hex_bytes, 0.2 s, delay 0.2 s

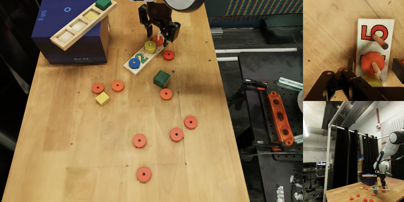R 24 528 501, 0 100 0, 77 0 -63, 62. Camera 554, 0 89 45, 100 0 0

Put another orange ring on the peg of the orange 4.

7138EF6BF7F67F776F3F9
